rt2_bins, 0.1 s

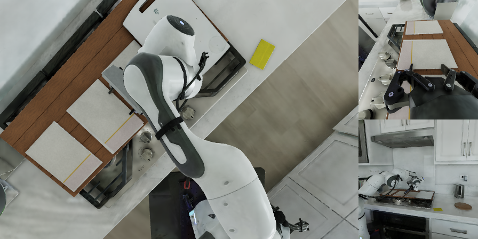R 577 323 80, -52 58 -63, 76 65 -3, 87. Camera 620 157 759, -16 -4 -99, -5 -100 4

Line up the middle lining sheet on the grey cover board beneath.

0 128 128 127 128 128 128 0
